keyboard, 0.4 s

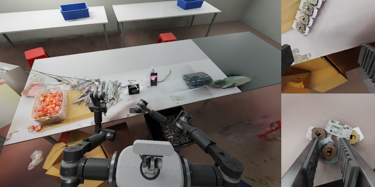R -8 1147 700, -1 86 50, 100 1 1, 22. L -347 1077 623, 1 100 -2, 100 -1 -6, 80. Camera 1163, 1 78 63, 100 -2 0

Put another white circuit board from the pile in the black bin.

R> d11 r24 w4 x5
